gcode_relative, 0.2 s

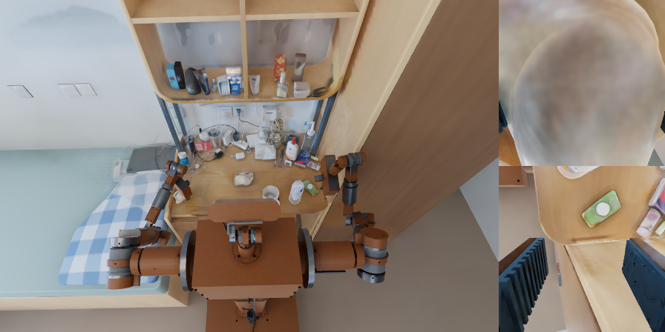R 413 -359 263, 25 0 -97, 97 -1 25, 47. L 493 361 40, -1 0 -100, -74 -67 1, 73. Camera -191 -14 1339, 55 0 -83, -3 -100 -2

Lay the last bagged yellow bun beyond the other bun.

T1 G91 G1 X0.0 Y0.0 Z0.0 A0.0 B0.0 C0.0 S48.1
T2 G91 G1 X0.3 Y0.7 Z1.1 A0.0 B0.0 C0.0 S70.1
